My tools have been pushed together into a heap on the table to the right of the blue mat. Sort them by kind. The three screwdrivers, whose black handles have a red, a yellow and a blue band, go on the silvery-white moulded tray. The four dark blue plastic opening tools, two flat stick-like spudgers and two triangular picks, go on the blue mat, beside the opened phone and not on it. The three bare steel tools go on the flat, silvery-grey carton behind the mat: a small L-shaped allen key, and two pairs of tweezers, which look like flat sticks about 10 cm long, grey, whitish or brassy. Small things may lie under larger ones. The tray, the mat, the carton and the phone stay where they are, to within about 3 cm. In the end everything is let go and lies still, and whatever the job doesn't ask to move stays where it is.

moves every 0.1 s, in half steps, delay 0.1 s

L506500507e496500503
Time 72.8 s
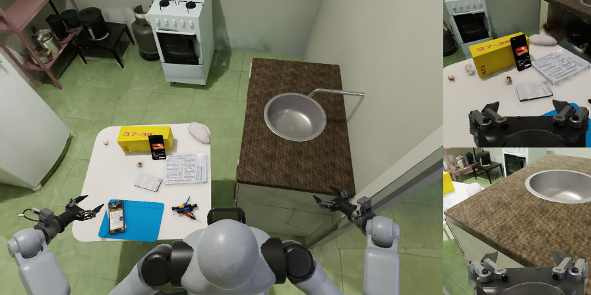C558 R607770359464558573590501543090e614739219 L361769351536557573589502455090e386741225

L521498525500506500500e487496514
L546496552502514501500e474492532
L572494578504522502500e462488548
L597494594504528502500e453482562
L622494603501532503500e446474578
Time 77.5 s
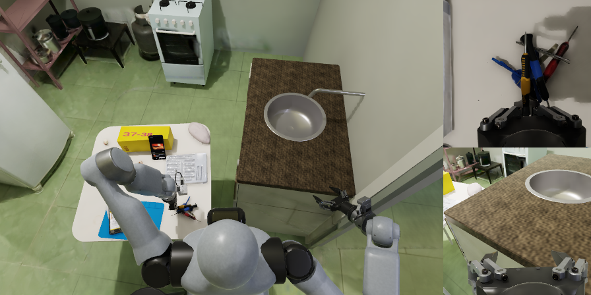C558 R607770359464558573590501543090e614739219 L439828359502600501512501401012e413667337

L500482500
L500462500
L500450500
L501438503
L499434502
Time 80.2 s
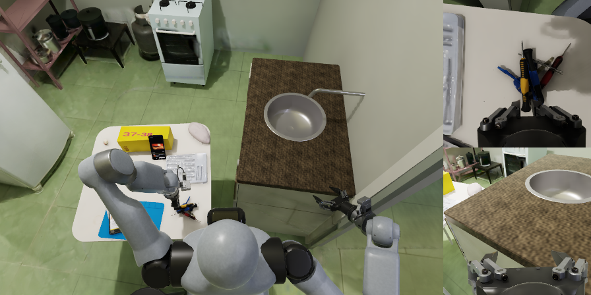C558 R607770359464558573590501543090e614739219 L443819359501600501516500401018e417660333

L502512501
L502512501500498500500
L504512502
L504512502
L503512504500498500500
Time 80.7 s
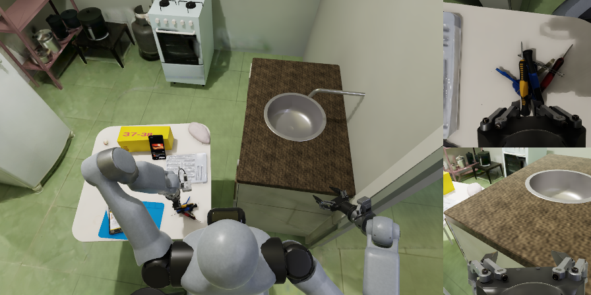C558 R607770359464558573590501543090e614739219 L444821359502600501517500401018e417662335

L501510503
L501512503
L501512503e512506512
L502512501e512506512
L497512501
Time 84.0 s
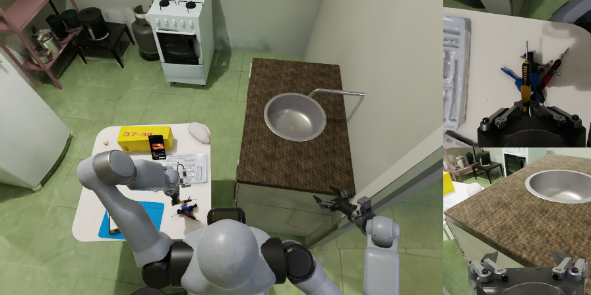C558 R607770359464558573590501543090e614739219 L444813364502600500518499402012e419656330

L494498570
L497500573502504501490
L495500582
L497500554
L496500556503502499490
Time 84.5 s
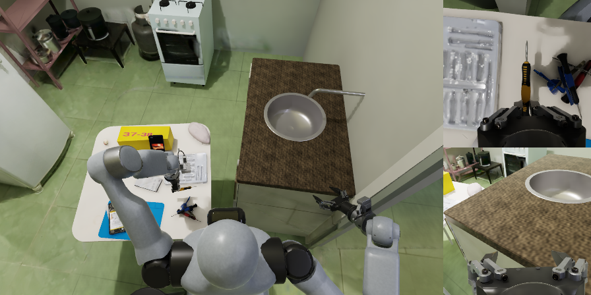C558 R607770359464558573590501543090e614739219 L442813379501600500516500401012e422659336

L497502563e496526522
L493500581500504500490e498530528
L497500554
L495500557
L496500565500504500490
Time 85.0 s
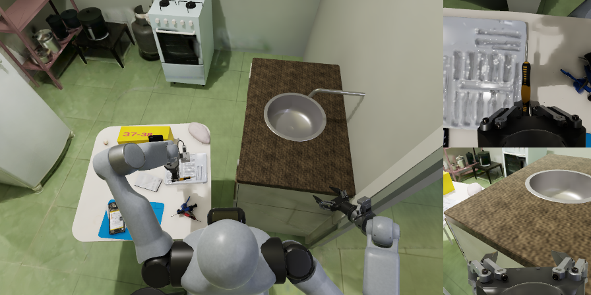C558 R607770359464558573590501543090e614739219 L441813393502600499514499401012e423665341

L493500581
L497500554e497524516
L497500554503504499490e492526516
L499500564
L493500581503504499490
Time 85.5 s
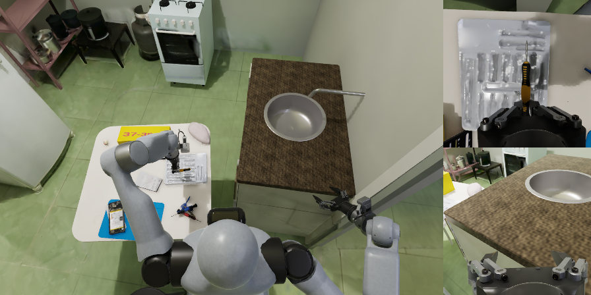C558 R607770359464558573590501543090e614739219 L440813408502600500511499401012e424672346

L496500556
L496508547502504501490
L499516544
L499520546500504500490e496546522
L499516539e490542517
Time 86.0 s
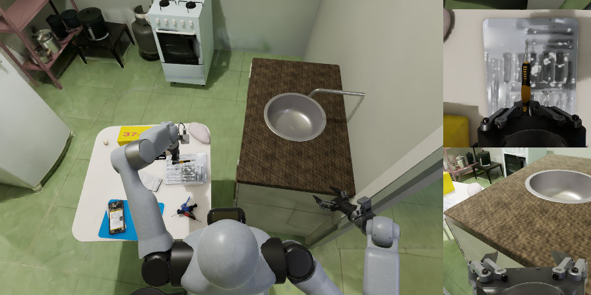C558 R607770359464558573590501543090e614739219 L438815420501600500507500400011e427679352

L501510527
L502512514
L502518505
L502520501
L504516502
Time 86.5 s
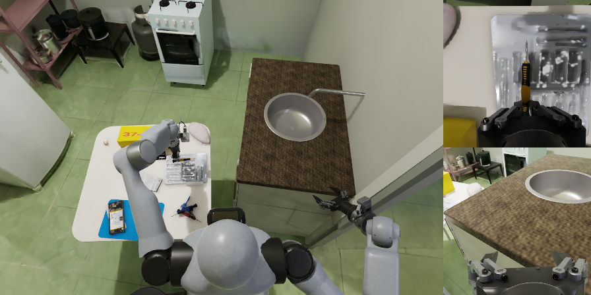C558 R607770359464558573590501543090e614739219 L438819423502600500507500400011e426685354

L503512504e487514500
L503512504e484516501
L504512502
L502512501
L502508501
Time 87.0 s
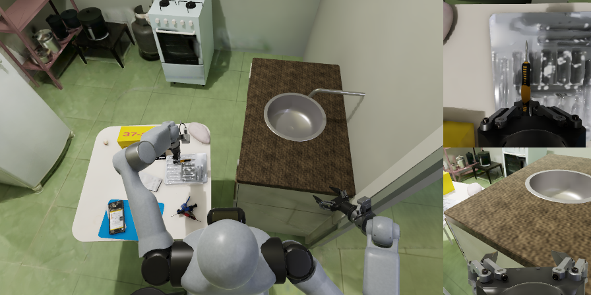C558 R607770359464558573590501543090e614739219 L438821424502600500507500400011e424688355

L501504503502502501516
L501500503502502501516
L502500501500500500514
hold
hold
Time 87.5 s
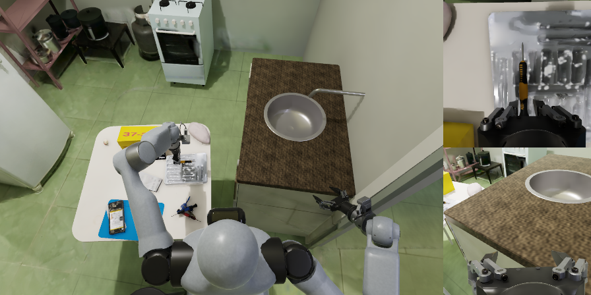C558 R607770359464558573590501543090e614739219 L438822424501600501507500400026e424688355

hold
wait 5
L500478500
L500454500
L503442475503498499500
L504446444502494501500
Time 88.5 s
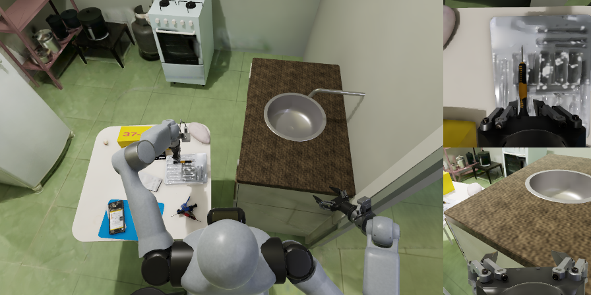C558 R607770359464558573590501543090e614739219 L439815423502600501507501400026e423683352

L506472421498494499500
L510492421498496499500
L506506421498496499500
L510506423500496500500
L508504422500494500500
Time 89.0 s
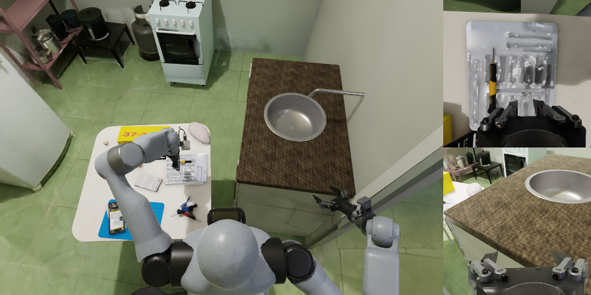C558 R607770359464558573590501543090e614739219 L441812405501600501513501401026e417673344

L509504425498494499500
L508504426498494499500
L509504425500494500500
L509504425500494500500e502468477
L510504423498492499500e512466479
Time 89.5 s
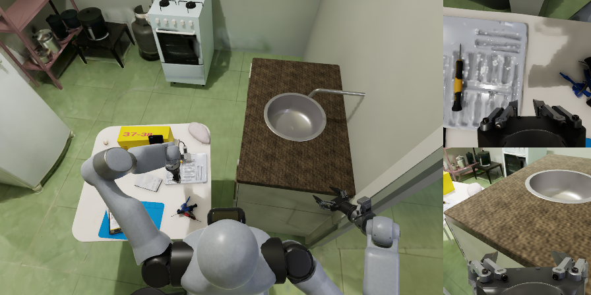C558 R607770359464558573590501543090e614739219 L443813387502600501519501402026e412668337

L504504425500492500500
L504504425500492500500
L508504422498490499500e511472481
L509504425498490499500e525468485
L503502433499492502500
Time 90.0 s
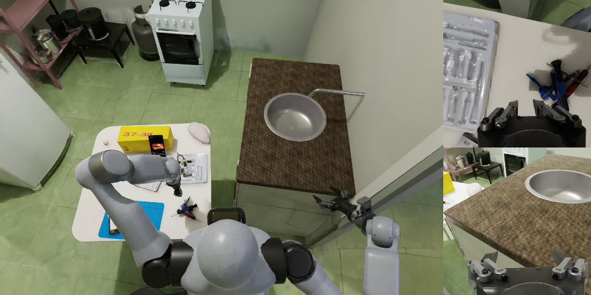C558 R607770359464558573590501543090e614739219 L445814369502600501528500404026e413662333

L501502454499494502500
L503502464500494500500e522482495
L502502468500492500500e530478496
L498500466499494502500
L499500473500494500500
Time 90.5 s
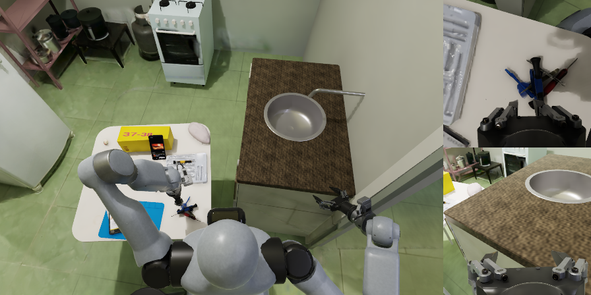C558 R607770359464558573590501543090e614739219 L446815360502600501533500406026e418658331

L501500478
L501502483500496500500e522488499
L501500487e528486502
L497500488502498501500
L499500488
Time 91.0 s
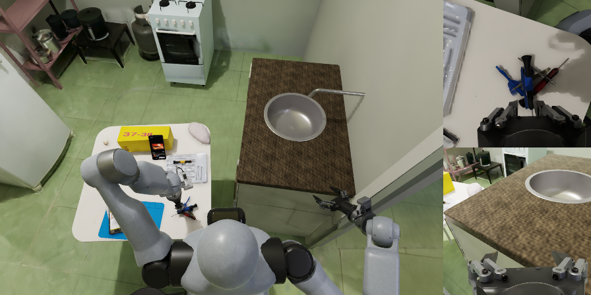C558 R607770359464558573590501543090e614739219 L446815356502600501536500407026e420656331

L501500487500496500500
L502500492
L500500496e509494500
Le509494500
hold
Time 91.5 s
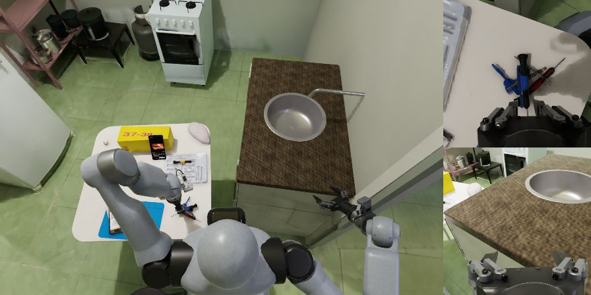C558 R607770359464558573590501543090e614739219 L447816353502600501538500408026e421655331

hold
hold
L504500502
L509502504
L511502505
L511504505
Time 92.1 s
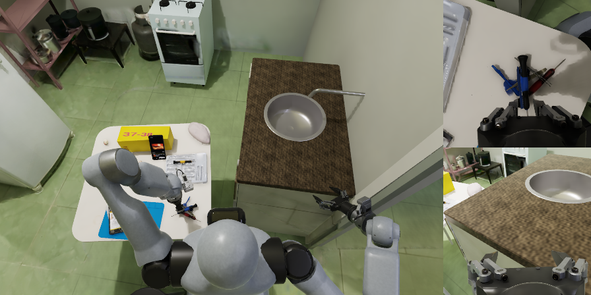C558 R607770359464558573590501543090e614739219 L448816354502600501538500408026e422655331

L511504505500498500500
L511504505
L510504507
L510504507
L511504505
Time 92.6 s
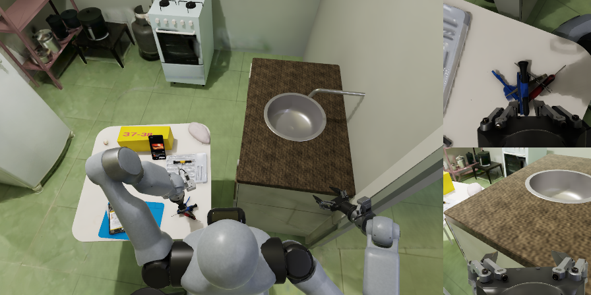C558 R607770359464558573590501543090e614739219 L451816355502600501539500408026e423656333

L511504505502498501500
L509504504
L506506501
L504510502
L504512502
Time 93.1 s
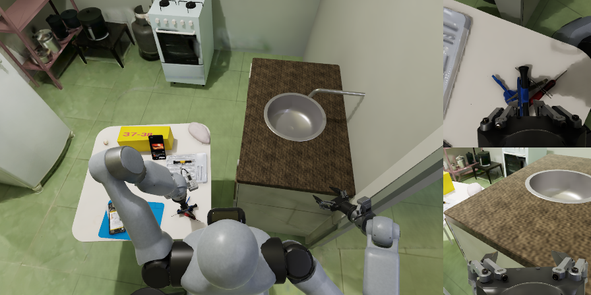C558 R607770359464558573590501543090e614739219 L452818355501600501540501408026e424658335

L505512503
L505512503
L505512504
L505512503500498500500
L505510503
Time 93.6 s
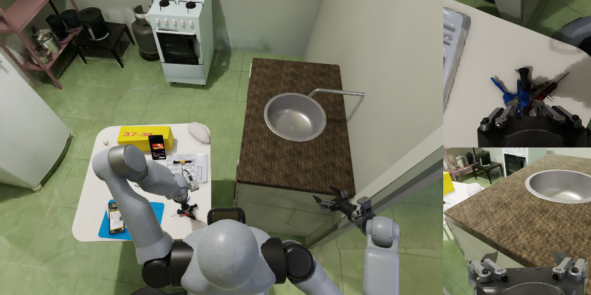C558 R607770359464558573590501543090e614739219 L453820356501600501541501409026e425660337

L504512502
L503512504
L502512501
L501512503e489514508
L502510501e489514506
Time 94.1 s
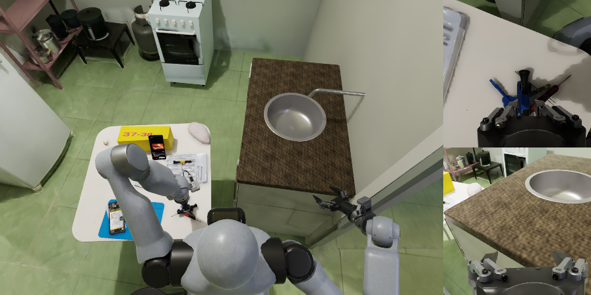C558 R607770359464558573590501543090e614739219 L454823356501600501541501409026e425662340

L502508501
L502508501
L499508502
L501508503
L501506503
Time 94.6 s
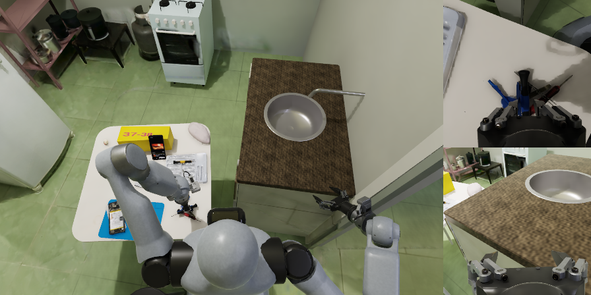C558 R607770359464558573590501543090e614739219 L454825356501600501541501409026e424664341

L502508501
L502504501
L500502500
hold
hold
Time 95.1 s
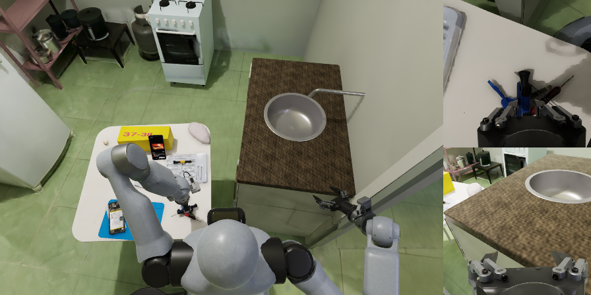C558 R607770359464558573590501543090e614739219 L454826356501600501541501409026e424665342

L499500502500500500474
L499500502500500500474
L500492500498500499483
L500484500498500499490
L498464504502500501490
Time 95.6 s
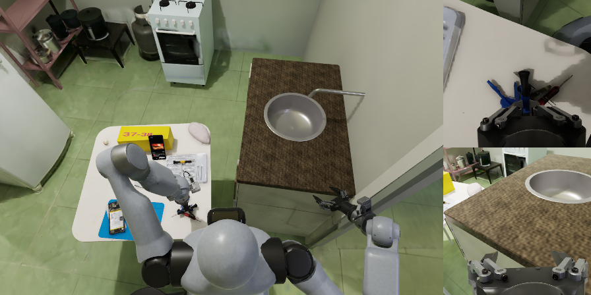C558 R607770359464558573590501543090e614739219 L454824356502600501541500409011e424663339

L499450502502500501490
L502438501
L502434501
L502458501
L502486501e510484487
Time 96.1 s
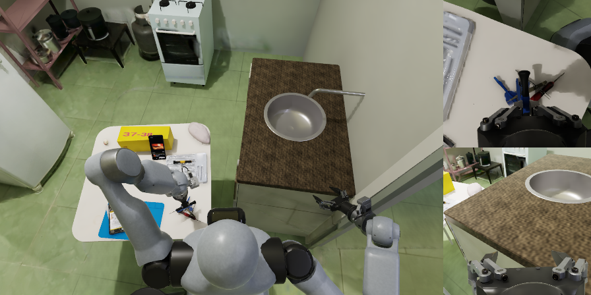C558 R607770359464558573590501543090e614739219 L454811357501600502541501409011e423655331

Le509494500
hold
hold
L498498528498504499490
L499498559498506499490
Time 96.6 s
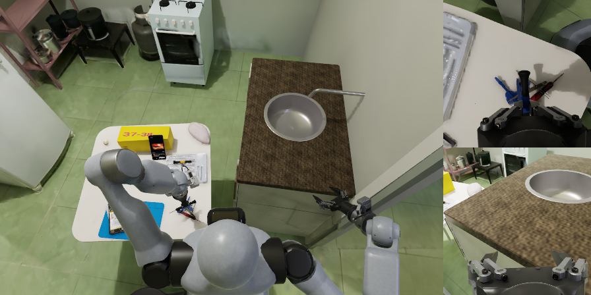C558 R607770359464558573590501543090e614739219 L454811356502600501540500409011e424654331

L497500569
L498502565502506501490
L498502570502508501490
L500500580502508501490
L500500580503510499490
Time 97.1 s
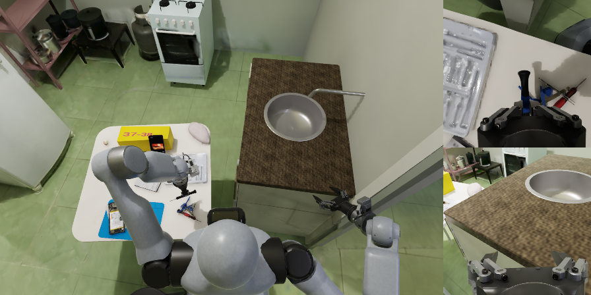C558 R607770359464558573590501543090e614739219 L453811374501600500535500406011e427657336

L500500580503510499490
L499500577500508500490
L500500580500510500490
L500500584502512501490
L500502580502512501490e495536529
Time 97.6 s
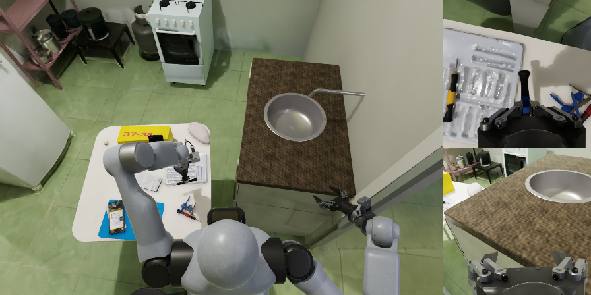C558 R607770359464558573590501543090e614739219 L453811392502600500525500403011e431663342

L500502580503514499490e489540528
L503502579501512498490
L501500578501514498490
L502500552502508501490e490530517
L499514539502508501490e481536518
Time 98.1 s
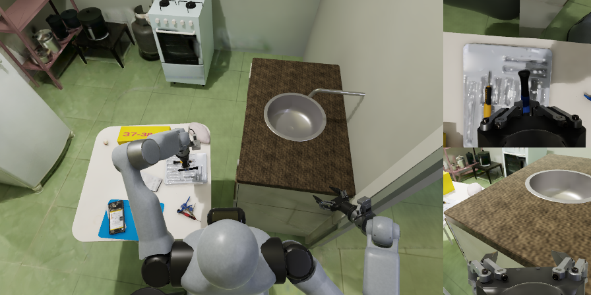C558 R607770359464558573590501543090e614739219 L453811408501600500515500401011e432670348

L507526532499512497490
L502530534501510498490
L502522529500508500490
L502514519e487528509
L502514510e478524505
